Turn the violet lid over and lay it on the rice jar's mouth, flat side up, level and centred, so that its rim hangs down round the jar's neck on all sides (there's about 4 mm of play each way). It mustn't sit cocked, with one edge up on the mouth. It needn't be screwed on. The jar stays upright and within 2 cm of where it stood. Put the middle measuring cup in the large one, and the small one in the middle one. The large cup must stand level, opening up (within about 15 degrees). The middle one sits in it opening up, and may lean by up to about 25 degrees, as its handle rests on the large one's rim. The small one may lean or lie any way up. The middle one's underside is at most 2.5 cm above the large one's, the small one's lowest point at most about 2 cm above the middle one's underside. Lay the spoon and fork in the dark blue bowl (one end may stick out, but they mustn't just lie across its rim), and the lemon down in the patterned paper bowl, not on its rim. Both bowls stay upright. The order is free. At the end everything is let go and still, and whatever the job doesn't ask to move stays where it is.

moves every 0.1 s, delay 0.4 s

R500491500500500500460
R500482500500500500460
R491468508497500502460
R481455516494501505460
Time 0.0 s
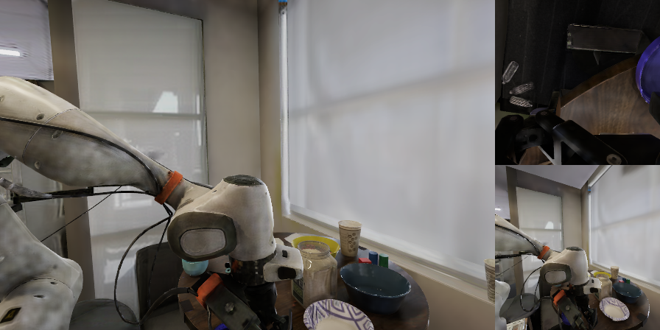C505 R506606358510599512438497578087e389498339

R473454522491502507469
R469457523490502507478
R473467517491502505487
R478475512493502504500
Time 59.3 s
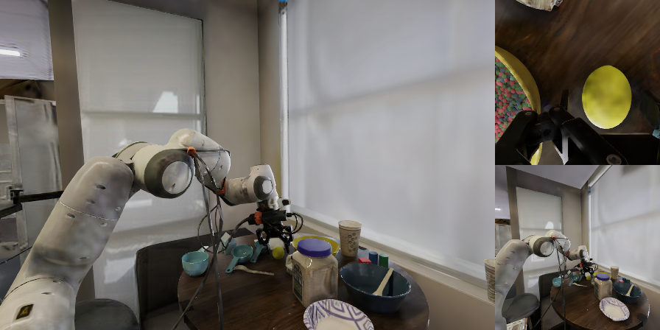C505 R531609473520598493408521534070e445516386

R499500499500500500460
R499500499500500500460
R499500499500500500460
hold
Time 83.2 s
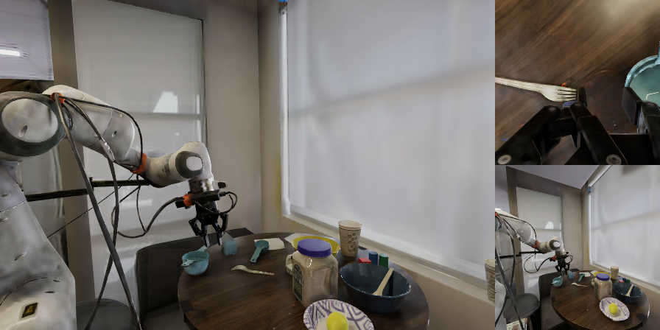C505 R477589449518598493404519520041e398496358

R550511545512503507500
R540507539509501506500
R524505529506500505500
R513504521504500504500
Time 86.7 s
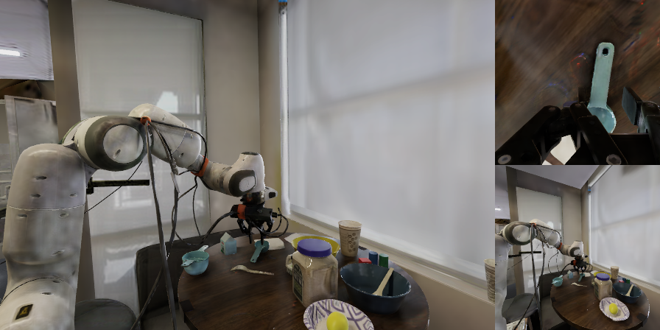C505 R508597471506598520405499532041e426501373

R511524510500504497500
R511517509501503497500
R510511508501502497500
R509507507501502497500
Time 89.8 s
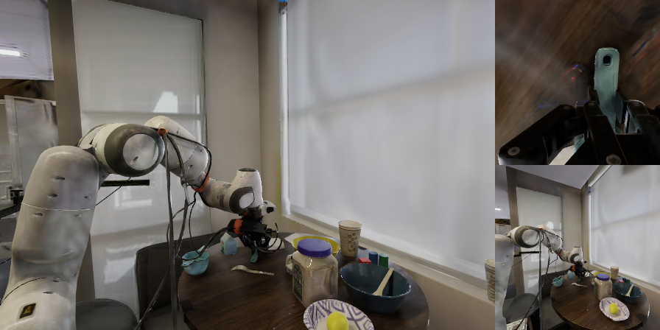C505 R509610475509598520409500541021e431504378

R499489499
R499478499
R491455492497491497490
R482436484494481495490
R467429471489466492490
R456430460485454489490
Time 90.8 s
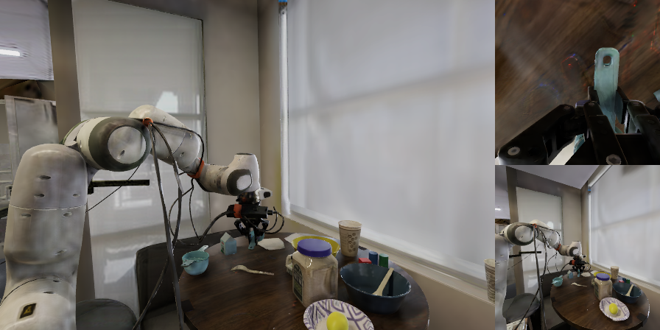C505 R503592470509599512401507516021e422500372

R440503441481447496490
R446510445484456498490
R458514454488468498490
R468515463492476498490
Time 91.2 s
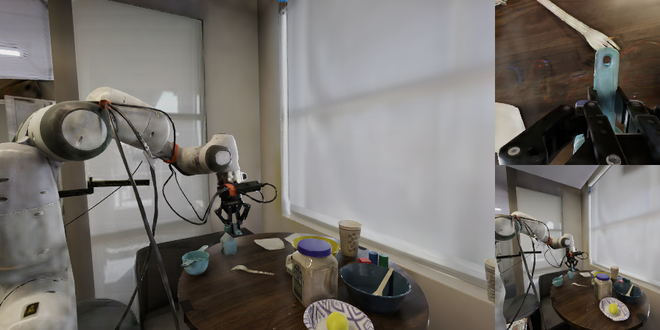C505 R484581457512599496411509456021e407496363

R481511475495485498490
R490507484498490498490
R497503491500494498490
R500502494500495498490
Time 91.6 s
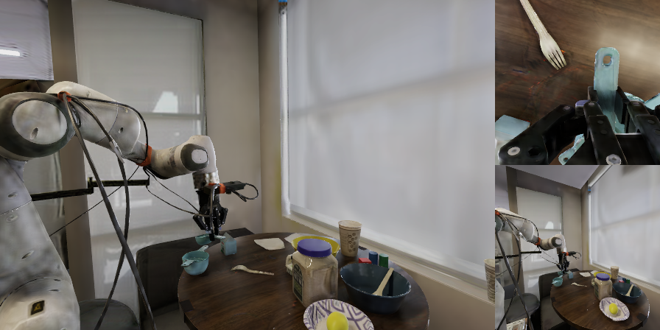C505 R470583445515598487432500427021e396495355

R500501496501496498490
R501501496501496498490
R501501497501497498490
R501500499501498498490
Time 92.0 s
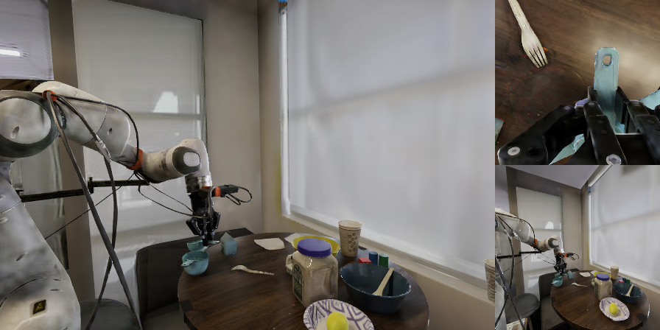C505 R467585442516598485436499423021e393496352

hold
R501501501
R502501502
R502501501
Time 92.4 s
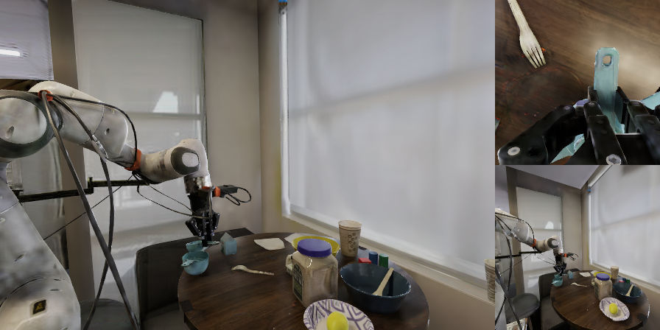C505 R467585441517597485438499422021e392496351

R502500501
hold
hold
hold
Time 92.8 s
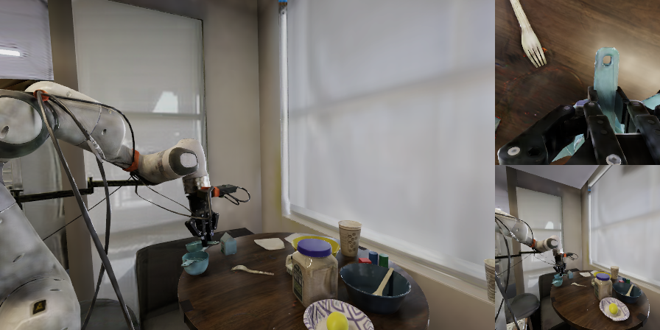C505 R467585441518597486439500421021e391496351

hold
hold
hold
hold
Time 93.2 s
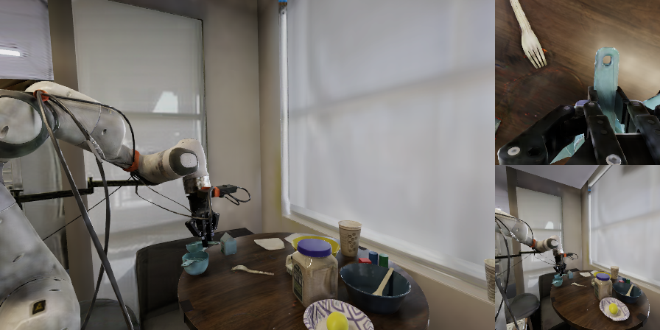C505 R467585441518597486438500421021e391496351

hold
hold
hold
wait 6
R499510499
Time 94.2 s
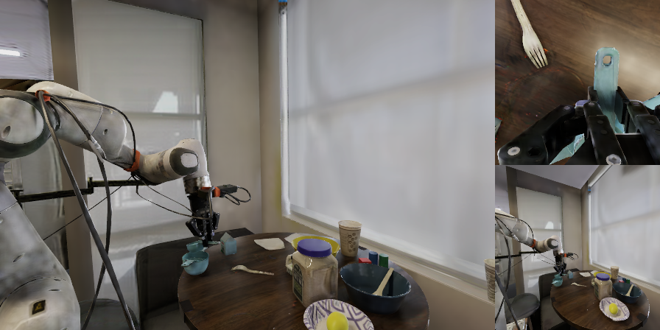C505 R467585441518597486438500421021e392496351

R499518499
R499524499
R499521499
R499520498
R499517497
R499516497
R499515497
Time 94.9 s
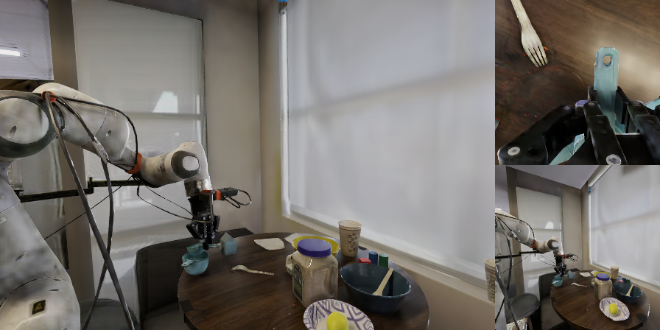C505 R467588442517598486439499421021e393496352

R499514497
R499514497
R499514497
R499512496
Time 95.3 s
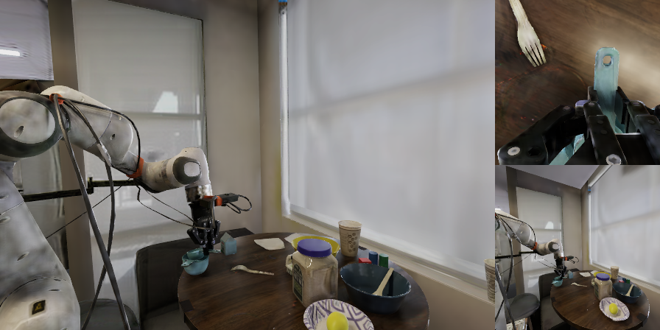C505 R467593442517598486440498420021e394495354

R499509496
R499506497
R499504497
R499504497
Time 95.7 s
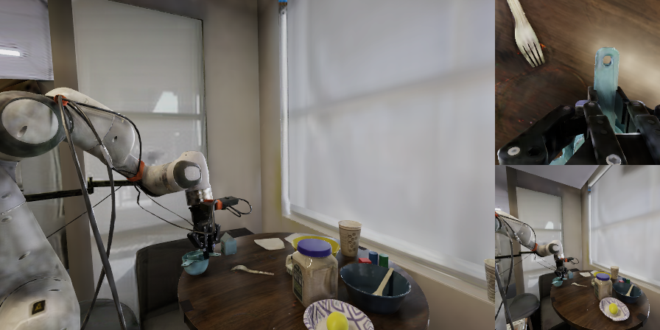C505 R467596442517598486440498420021e395495354

R498503497
R498502497
R499500498
R499498498
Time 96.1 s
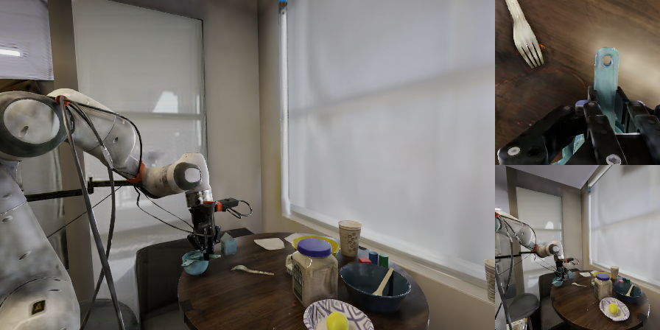C505 R468597442517598486439499421021e395495354

R499497498
R499498499
hold
hold
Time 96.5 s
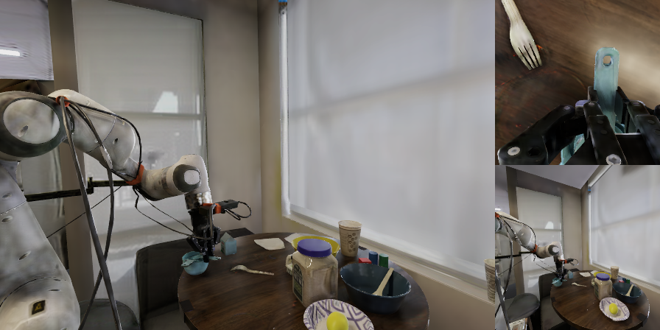C505 R467598441518597486438499421021e395495354

hold
hold
hold
R500499501500500501519
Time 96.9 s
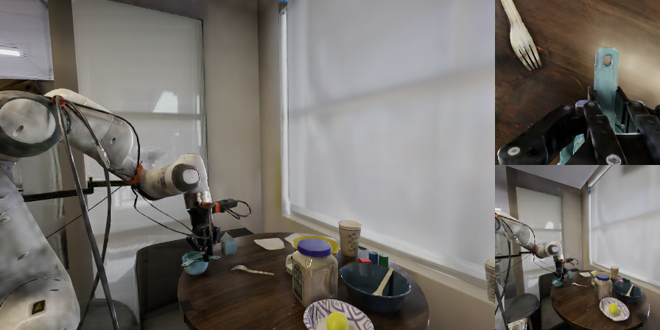C505 R467597441518597486438500421021e394495354

R500498501500500501519
R500489501500500501519
R500479501500500501512
R513468504501497502500
R525459506501495505500
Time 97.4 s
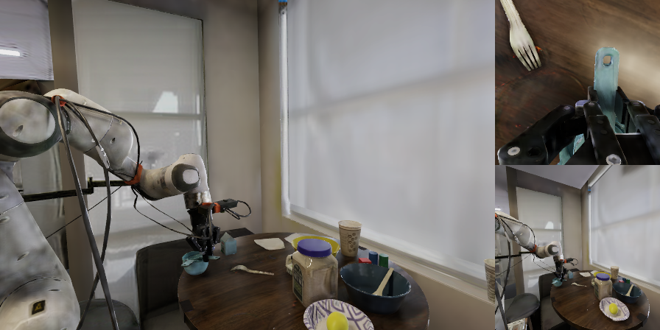C505 R467597441518597486438500421024e394495353

R547468509501489509500
R564481512502484513500
R575498515503480516500
R580510518503478518500
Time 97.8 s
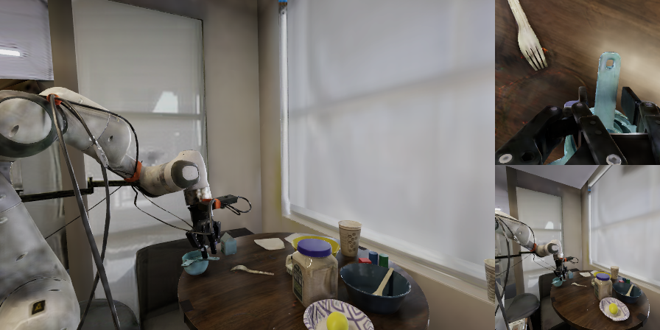C505 R469593442520597488439502421039e394495353

R569524520504480517500
R558534521504482515500
R537537520504486511500
R522535517503490508500
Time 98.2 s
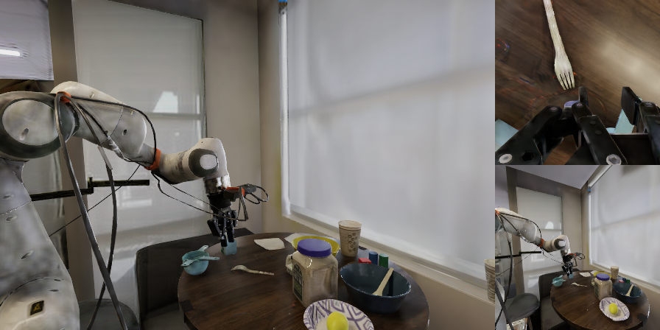C505 R489585442513599494454501411039e403496357

R510522514503493506500
R504510511502496504500
R503502508502497504500
R502499507502498503500
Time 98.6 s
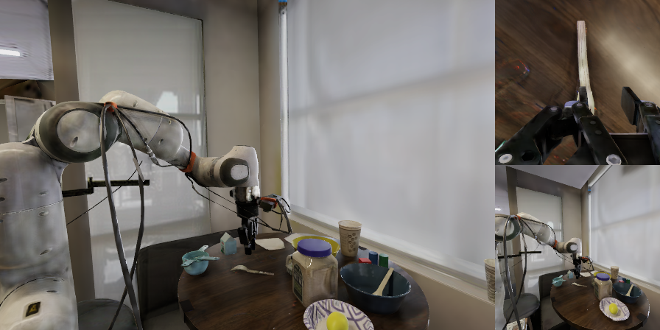C505 R503596445504600498467499406039e416497365

R502500506502498503500
R501501506502498503500
R502501504502499503500
R502502503
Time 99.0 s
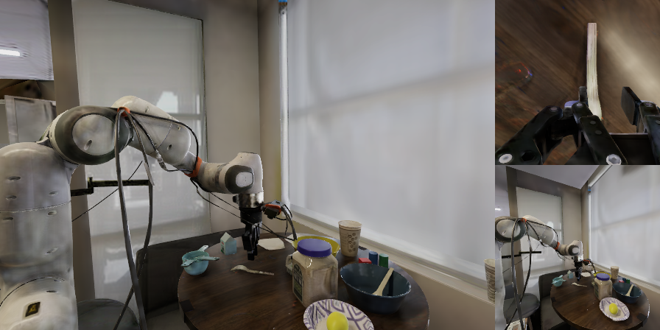C505 R504598446503600498469499405039e419498367

R502502501
hold
hold
R498499499
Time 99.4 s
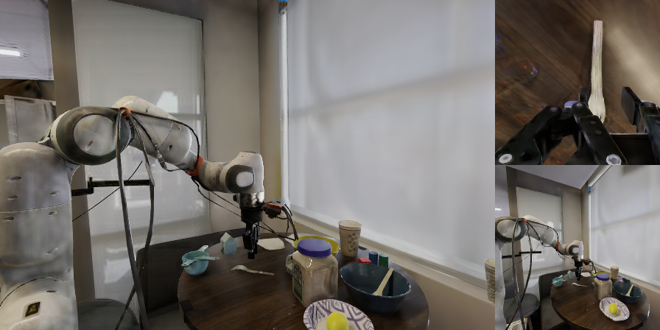C505 R504598447501600501470501405039e419498368

R498498498
R498498498
R498499498
R498499499
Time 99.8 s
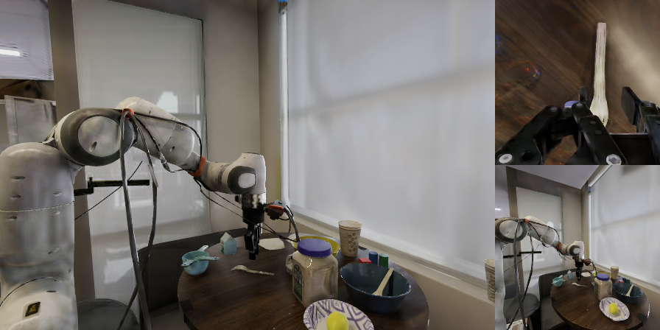C505 R505599448500600501470501405039e420499368

R498499499
R498499499
R499499499
hold
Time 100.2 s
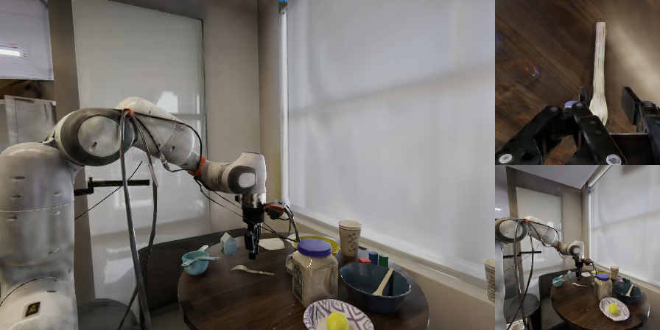C505 R505598447500600501470500405039e420499368

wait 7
R499510499
R499520499499499500500
R500529499
R503536501
R505535503
R507531504
R507523504
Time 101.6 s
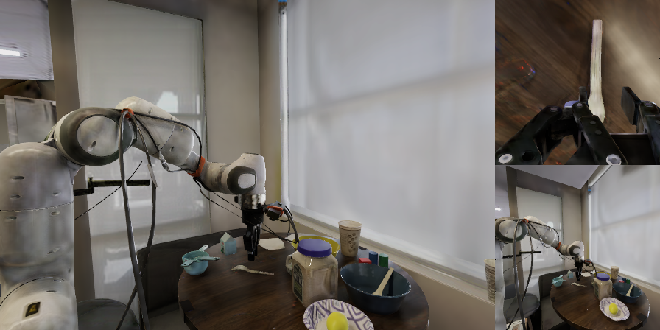C505 R503601446498600499470499404039e421499369

R508517504501499497500
R508511504501499497500
R507507503501499497500
R507506503501499497500
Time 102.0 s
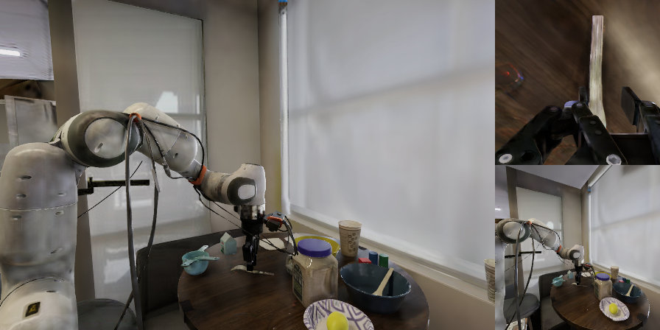C505 R503608446497600499470498404039e422499370

R507506503501499497500
R507506503
R507505503
R506505502
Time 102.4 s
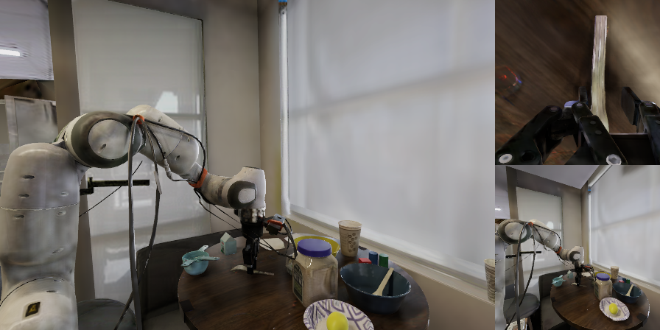C505 R503610446498600499470499404039e423500371

R505504501
R504503500
R502501499
hold
hold
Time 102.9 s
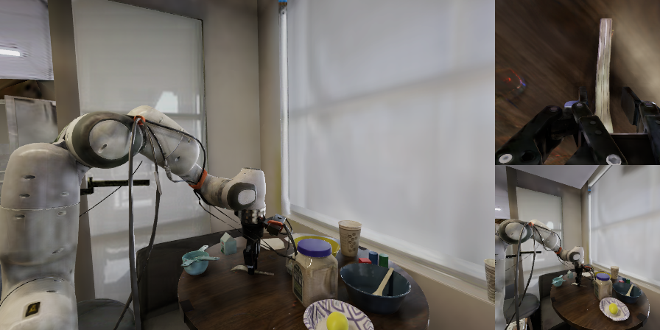C505 R504612447499600500471500404039e423500371

hold
hold
R500499500500500500460
R500499500500500500460
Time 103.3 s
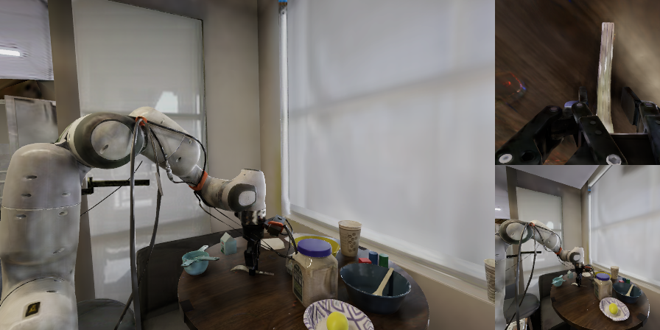C505 R504612447500600500471500404039e424500371

R500499500500500500462
R499499500500500501472
R499500500500500501481
R499500500500500501484
R499500500500500501484
